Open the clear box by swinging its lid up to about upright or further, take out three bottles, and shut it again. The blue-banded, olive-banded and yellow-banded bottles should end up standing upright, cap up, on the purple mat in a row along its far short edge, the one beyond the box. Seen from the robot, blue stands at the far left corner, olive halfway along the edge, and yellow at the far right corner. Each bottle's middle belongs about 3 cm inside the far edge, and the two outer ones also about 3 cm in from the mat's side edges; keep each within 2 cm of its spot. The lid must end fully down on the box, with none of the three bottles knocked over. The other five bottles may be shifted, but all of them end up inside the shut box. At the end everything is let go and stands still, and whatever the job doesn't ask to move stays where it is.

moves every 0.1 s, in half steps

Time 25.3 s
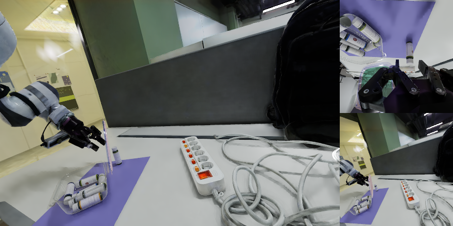C513 R415556406568573487515504599042e401434326

R500486456499482506485
R500488456499482508494
R494486449498474510500
R498484451501480507500
R501484448499480506500
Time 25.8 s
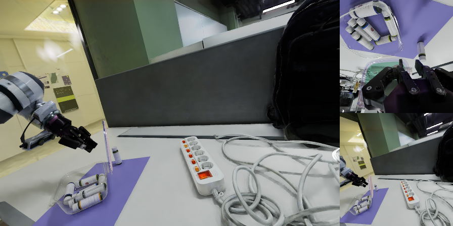C513 R415552394564577500494505600031e404418313

R494494449496474509500
R498496451499482508500
R502496451500480509500
R494514449498474510500
R498516449499482508500
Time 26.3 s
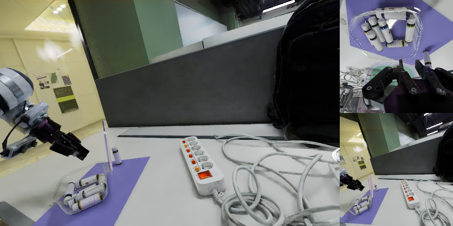C513 R413553381556582511473506596031e406410303

R502510460502484505500
R496518470499480506500
R496528455499480508500
R503508477500490504500
R501504487501492503500
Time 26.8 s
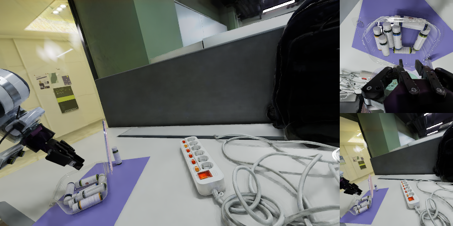C513 R413556373550585518459505591031e407407298

R497510481498490504500
R500514476500490504500
R503508484501494503500
R500506489501494503500
R499506488499494502500
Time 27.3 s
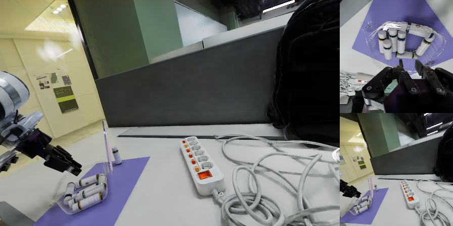C513 R412559369547586521452505587031e408407297

R501506487501496503500
R500506485501496503500
R500504491
R502500496
hold
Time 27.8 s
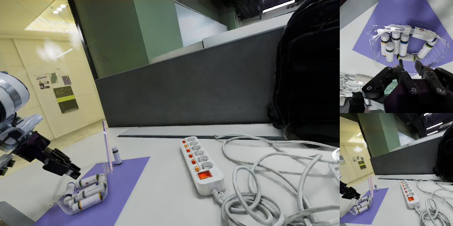C513 R412560367545586523449504586031e408407298

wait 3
R498524499
R493548501
R494558504
R498546510
R503528508
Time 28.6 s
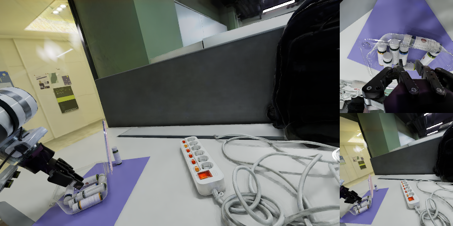C513 R411570367545587522449504586031e408412306

R503526503
R503516503
R501506503
R497500507
R493500512
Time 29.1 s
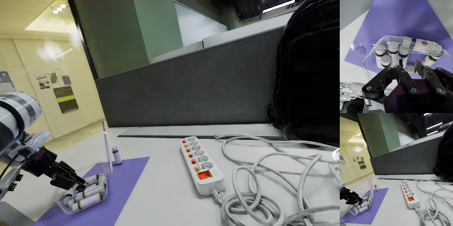C513 R411573368545586523449504586031e408414308

R491502516
R492504514
R495498507
R498490499
R508492486
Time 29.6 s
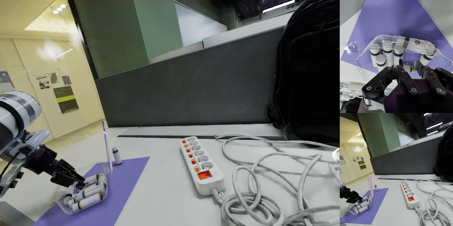C513 R410572370545586523449504586031e408414309

R515498476
R514504478
R503510493
R498514499
R497518501
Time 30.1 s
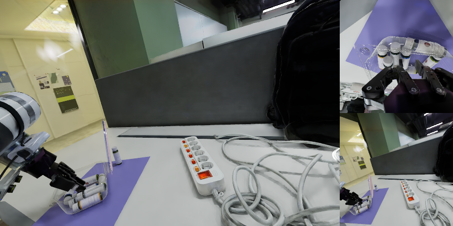C513 R412573367545586522449504586031e409414308

R501516503
R499516506
R498522505
R498520505
R498520505
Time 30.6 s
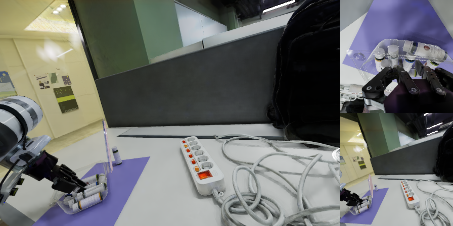C513 R412576368545586523449504586031e408416311

R502510495497500501468
R502500495500500500468
R502500495500500500471
R501500498500500500477
R500500500500500500477
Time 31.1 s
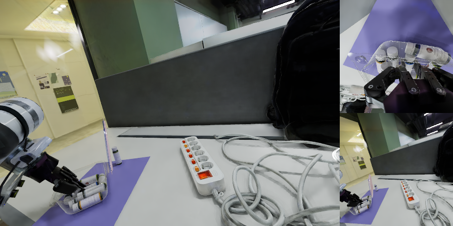C513 R412577367545586522449504586022e408416310

R500500500500500500477
R500464500
R500430500
R501398503497496497490
R499398502495492491490
R492424527491484481490
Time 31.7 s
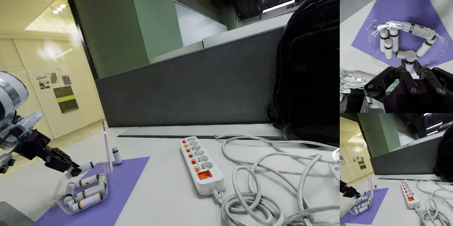C513 R412557369548584524445508583022e407407297

R486446551487478475490
R484478567487480475490
R487492571489482475490
R491500551492486483490
R487496553494486484490
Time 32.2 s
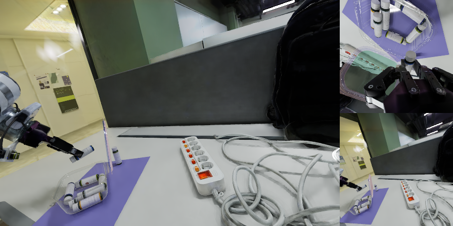C513 R409551384560576526435528571022e404410302

R490492563492480479490
R489496556493486482490
R491504525466462478490
R501500503440436473490
R503496499462458483490
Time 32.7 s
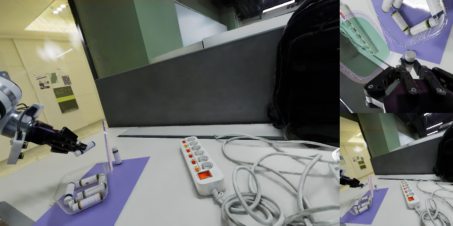C513 R407550393565570528425556534022e402413307

R501498498460454482490
R497500497441434474490
R500498500459458484490
R501498503457456483490
R498502499441436474490
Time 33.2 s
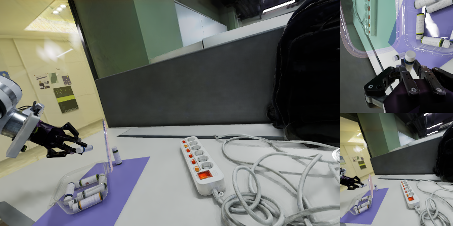C513 R407550393565570529437571468022e403413307

R500500500460458482490
R502500501458456482490
R498500499441436474490
R500500500462460483490
R502500501458456482490
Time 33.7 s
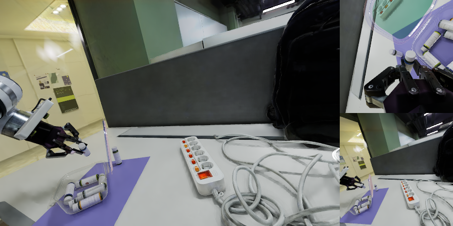C513 R407550393565570529476555420022e404413307

R500500500440436473490
R498500499460458482490
R496500524480482485490
R489502545483484479490
R484504561483484475490
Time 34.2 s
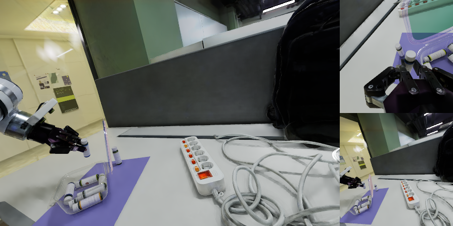C513 R406550399569566529512529405022e403417312

R488504558483484475490
R491508555483482475490
R489518554482482477490
R490536544482484477490
R493544536483484475490
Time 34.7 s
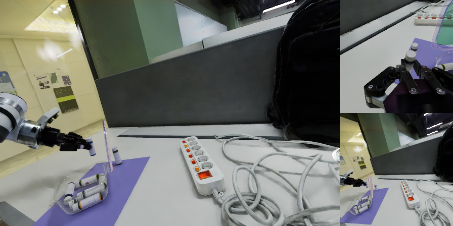C513 R403555411578555531532507406022e398430323

R495548522488488482490
R497542512493494490490
R501532507496496494490
R499526506
R497524501
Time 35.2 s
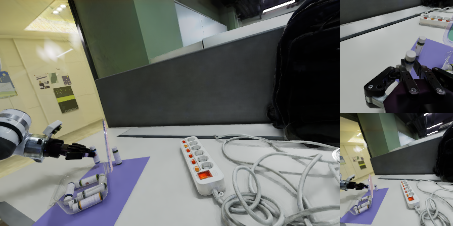C513 R403565413580550532538500407022e394440328

R499518502
R501514503
R499514502
R499514502
R499514502
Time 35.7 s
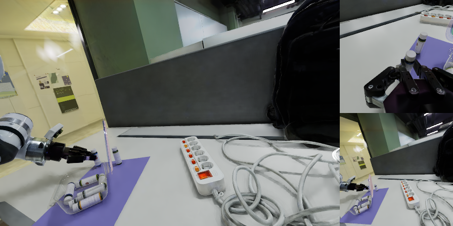C513 R403568413580550532537500407022e394442329

R499516502
R499510502
R497506501
R497506501
R497506501
R497506501
R497506501
R500506500
R498506499
R498506499
R498506499
R498506499
R500506500
R498506499
R498506499499500502527
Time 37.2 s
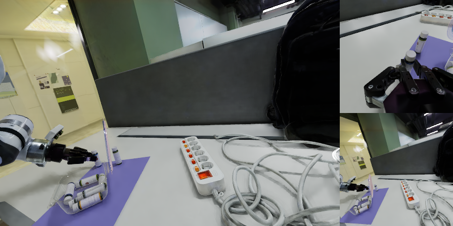C513 R403569414581549532537500407022e393443330

R498504499499500502527
R476484490499500502527
R459456480500500500519
R456444470505512504511
R476452465509524508500
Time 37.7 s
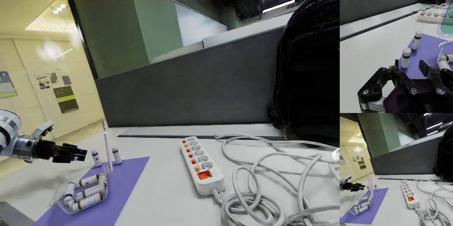C513 R395562410580552529532504405049e392439327

R500468470512530512500
R506472467513530515500
R512472464513530515480
R519474462513530515480
R525480463511530514482
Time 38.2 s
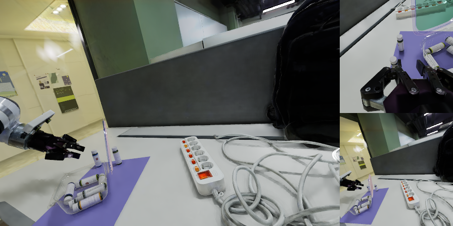C513 R398556402579559513502519402033e396432323

R525482463511530514492
R522482464513530515500
R522480464513530515500
R525482463513530515500
R524484465513530515500
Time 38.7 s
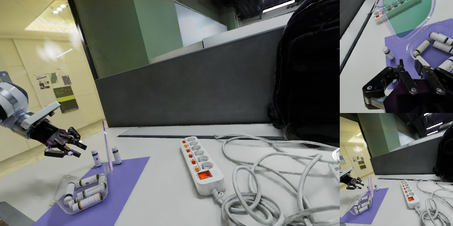C513 R405552394572569499470530409029e402424319

R523488462513530515500
R524490460513528515500
R526496461513528515500
R526502461514530513500
R524508465513530515500
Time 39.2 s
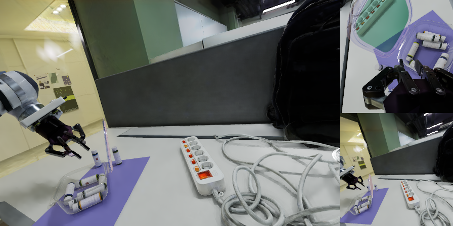C513 R411552385561579490442536427029e408417312

R522512464513530515500
R524514465513530515500
R522518466513528515500
R510510478508516508500
R511508481506514507500
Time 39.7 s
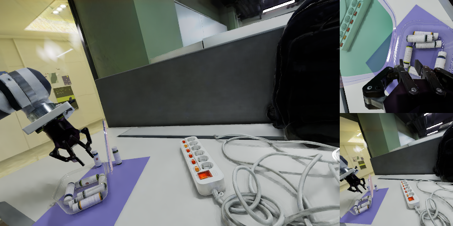C513 R416556378549586486423535447029e413414308

R508508482508518506500
R517510477509518508500
R510504482505508504500
R503502488503506503500
R503502488505510504500
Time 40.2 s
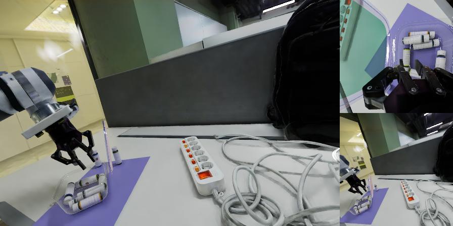C513 R418559375543589486415534459029e414413307

R508506486504510506500
R511504485504510506500
R506504485505510504500
R506502485505508504500
R505500489
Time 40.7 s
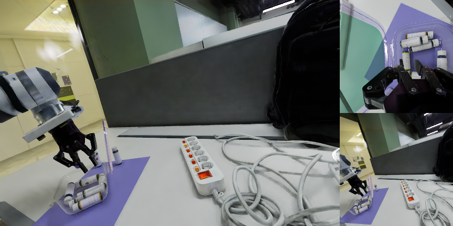C513 R421561373537592486411531468029e416412305

R502498495
R499496497
R499496497
R499498497
R500498496
R500498496
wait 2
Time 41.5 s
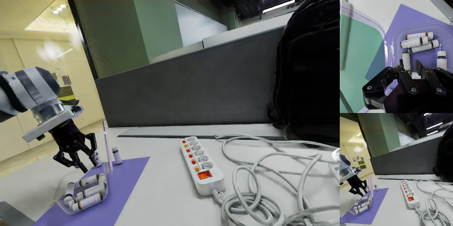C513 R421560372537592486411531468029e416412305

hold
hold
R504526495
R511554490500502500500
R512564492
R511554500
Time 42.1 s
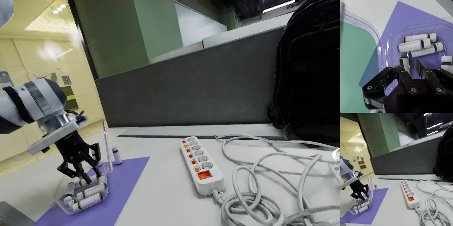C513 R422570370536592485410530468029e418416310

R507530505
R504526502
R501516503
R500508504
R495502502
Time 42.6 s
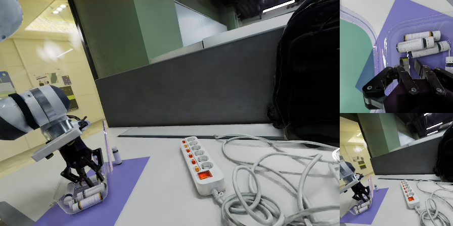C513 R423574370537592485410531468029e419418313

R491502496
R488502493
R486502492
R486502492
R487500494
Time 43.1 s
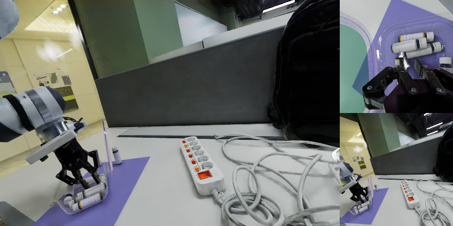C513 R420574368537592485410531468029e418418313

R491492496
R496486498
R504484506
R506490511
R505496513
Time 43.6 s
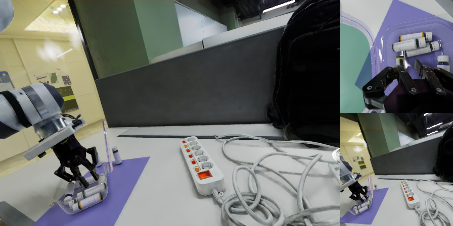C513 R420571369537592486410531468029e417417311

R505496513
R503496512
R505496513
R504498511
R502500505
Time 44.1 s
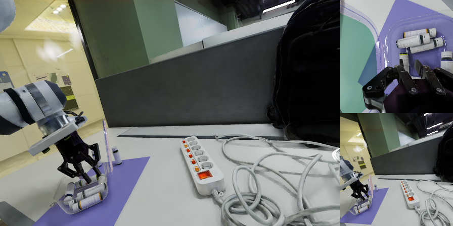C513 R421570372537592486410531468029e418417311

hold
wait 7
R508508492
R514516484
R513524486
R507524494
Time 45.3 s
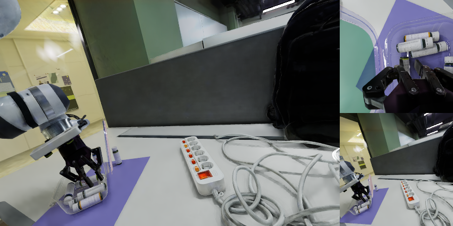C513 R423574370537592485410531468029e419418312

R502514501
R501504503
R492502499
R486502496
R484502493
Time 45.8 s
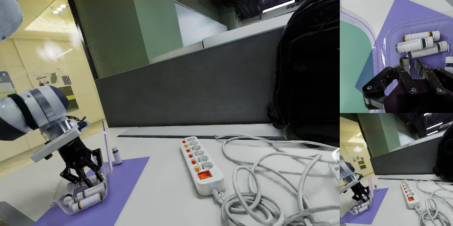C513 R422574370537592485410531468029e419419313

R482504490
R483504488
R483504488
R487498490
R493490495
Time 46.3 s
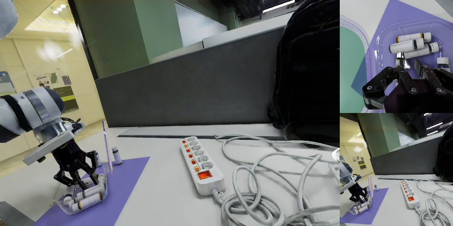C513 R418574368537592486410531468029e418418313

R504484506
R507484510
R506490511
R504492511
R504492511
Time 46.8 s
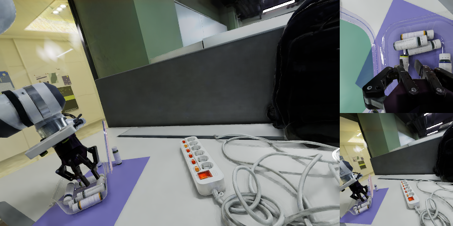C513 R420571371537592486410531468029e418417312

R506492511
R505494509
R502496505
R500500500
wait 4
R501510503
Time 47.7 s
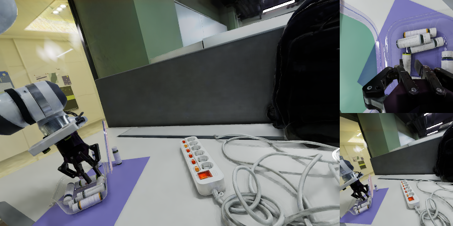C513 R421571372537592486410531468029e418417312

R505518504
R506522507
R504512506
R500508504
R499510502
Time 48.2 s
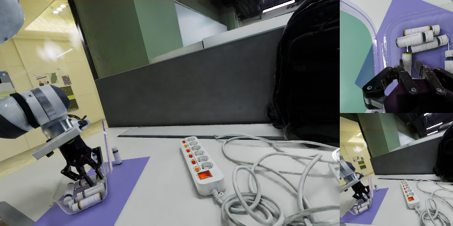C513 R421574373537592485410531468029e419420314

R502512501
R501512503
R497512501
R497510501
R496508500
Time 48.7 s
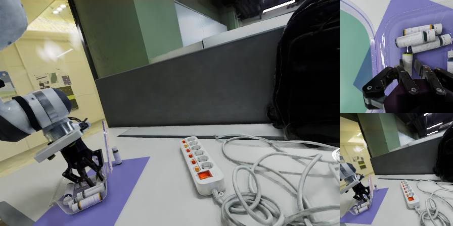C513 R422576373537592485410531468029e419421315

R497504501500500500470
R499502502500500500470
R500504500500500500473
R500502500500500500477
R500502500500500500477
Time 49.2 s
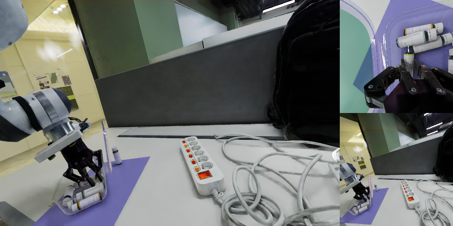C513 R421576373537592485410531468022e419420315

R500502500500500500477
R495470498
R489436495
R480406496497488503490
R473404497494478504490
R457434508490472507490
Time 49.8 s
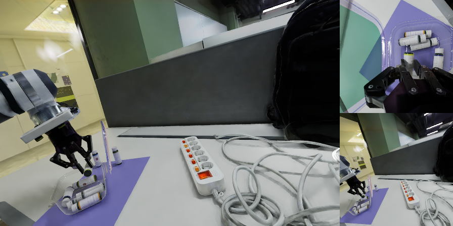C513 R415560374536592488414528457022e416412306

R445452520490466509490
R440474528490468507490
R445484531491470505490
R463494521492480503490
R461496524493480506490
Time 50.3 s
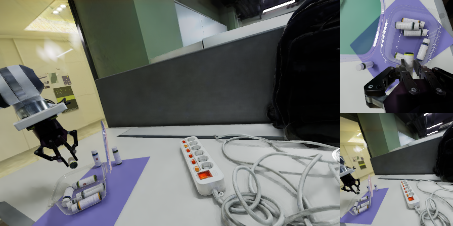C513 R401556380534594490427519434022e414413307

R452494529493472506490
R456496525494480504490
R460498522492480503490
R454500530491472505490
R458498525494478504490
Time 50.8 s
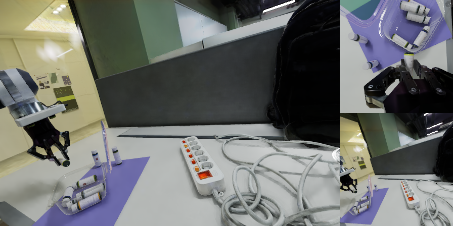C513 R388556387530595492444511418022e413417312

R464514522494478504490
R465530524493472506490
R471528522496480505490
R485532515495480502490
R497534507495476502490
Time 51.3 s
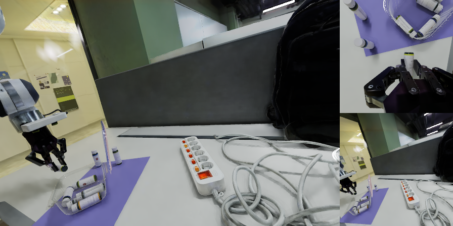C513 R380564391528596493462504407022e413424319

R495544507496480505490
R499524508498490504490
R504510506500494500490
R503510503498494499490
R503520499498494499490
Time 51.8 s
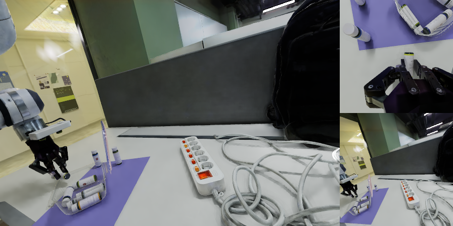C513 R379572391526596493471500404022e414429323

R505516504
R504508506500496500490
R502506505
R503510503
R505512504e490504502
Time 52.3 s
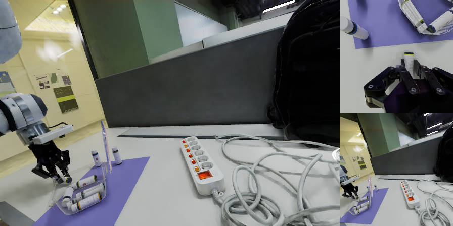C513 R379576391526596492473500404022e414432325

R505508504e488502501
R502500505
R501500503
R501500503
R501500503
R501500503
R501500503
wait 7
